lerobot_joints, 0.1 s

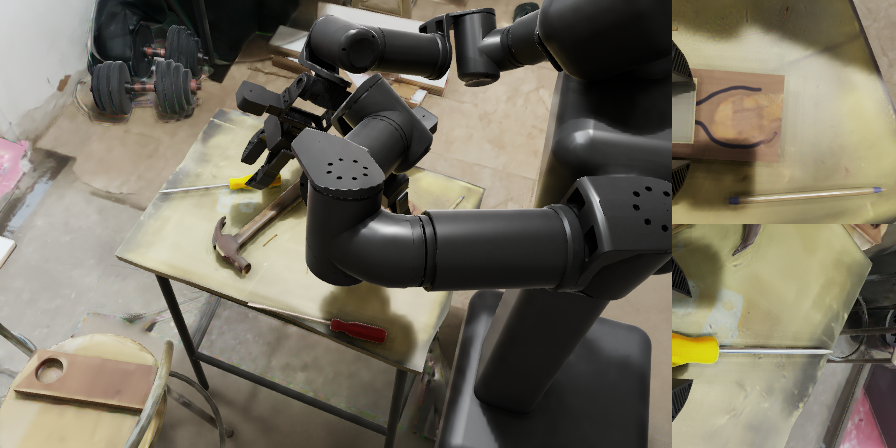R joints -44 -14 34 -90 -60 75 -29, 574 -22 51, 54 29 -79, 48 -88 0, 55. L joints -102 23 -114 -123 52 55 -30, 302 -6 50, -8 -16 -98, -89 46 0, 54. Camera 178 687 1023, 17 -54 -82, -95 -30 0
{"right_j1.pos": -43.9, "right_j2.pos": -14.2, "right_j3.pos": 34.5, "right_j4.pos": -89.5, "right_j5.pos": -60.3, "right_j6.pos": 74.7, "right_j7.pos": -28.7, "right_grip.pos": 58, "left_j1.pos": -102.3, "left_j2.pos": 22.6, "left_j3.pos": -113.5, "left_j4.pos": -123.0, "left_j5.pos": 52.4, "left_j6.pos": 55.0, "left_j7.pos": -30.1, "left_grip.pos": 58}

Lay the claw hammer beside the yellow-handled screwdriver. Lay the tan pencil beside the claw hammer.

{"right_j1.pos": -47.1, "right_j2.pos": -14.1, "right_j3.pos": 37.0, "right_j4.pos": -88.1, "right_j5.pos": -60.1, "right_j6.pos": 76.5, "right_j7.pos": -25.3, "right_grip.pos": 58, "left_j1.pos": -100.2, "left_j2.pos": 20.4, "left_j3.pos": -109.2, "left_j4.pos": -124.1, "left_j5.pos": 58.2, "left_j6.pos": 60.5, "left_j7.pos": -25.0, "left_grip.pos": 34}
